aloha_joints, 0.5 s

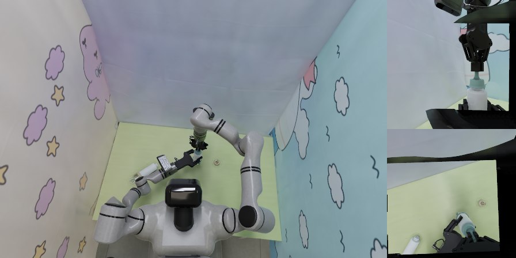R joints 87 89 -122 -60 -97 -100 -104, 369 -66 238, 0 1 -100, -34 -94 0, 7. L joints -16 -123 118 44 -152 -52 145, 370 -66 154, 50 -87 0, -87 -50 -1, 42. Camera -95 -13 1316, 47 -2 -88, -1 -100 2
[-0.272, -2.149, 2.058, 0.770, -2.656, -0.908, 2.526, 0.68, 1.512, 1.561, -2.130, -1.046, -1.699, -1.741, -1.820, 0.11]

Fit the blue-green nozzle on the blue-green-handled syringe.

[-0.272, -2.149, 2.058, 0.770, -2.656, -0.908, 2.526, 0.00, 1.512, 1.561, -2.130, -1.046, -1.699, -1.741, -1.820, 0.64]
